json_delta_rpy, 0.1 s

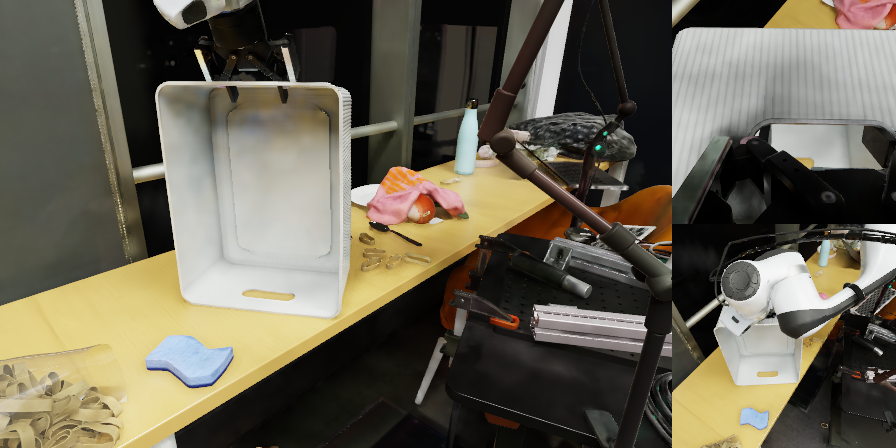R 684 207 351, 17 -55 -82, -95 -31 1, 80. Camera 231 794 430, 44 -82 -38, -88 -47 0

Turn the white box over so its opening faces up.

{"arm": {"grip": 1.00}}
